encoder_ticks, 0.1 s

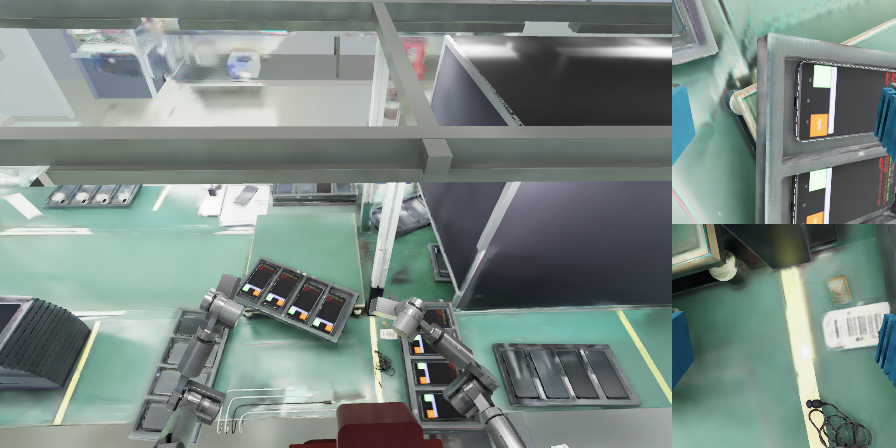R joints 159 -97 38 66 35 -93 -113, 538 -132 151, 41 14 -90, -19 -95 -24, 74. L joints -131 -81 117 -98 -8 101 -97, 584 378 203, 56 6 -83, 79 -35 51, 73. Camera -55 68 1220, 69 -4 -72, -3 -100 2
3855,941,2475,2795,2450,993,766,74,561,1123,3377,935,1961,3200,946,73

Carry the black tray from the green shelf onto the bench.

3820,949,2449,2856,2426,1109,883,74,561,1123,3377,935,1961,3200,946,74
